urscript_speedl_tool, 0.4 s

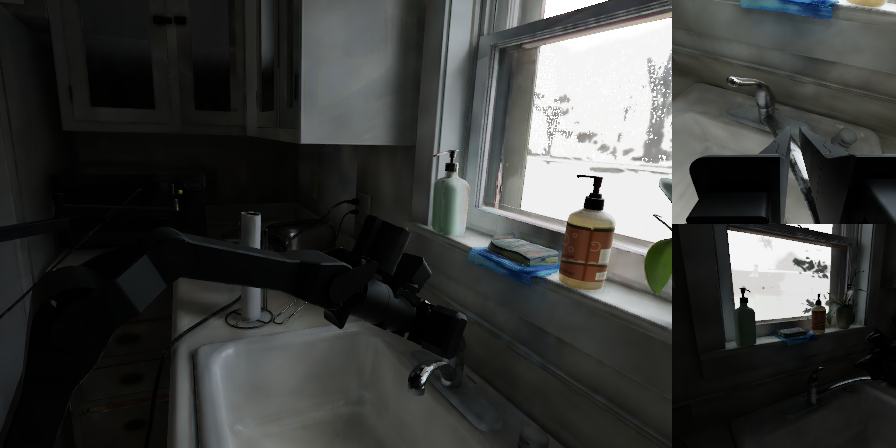R 155 299 583, 69 51 52, 63 -6 -77, 8. Camera 502, 1 23 97, 100 -3 0

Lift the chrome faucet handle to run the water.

speedl(in_tool([0.036, -0.168, 0.074, -0.29, 0.26, 0.23]), a=5)
rq_move(243)
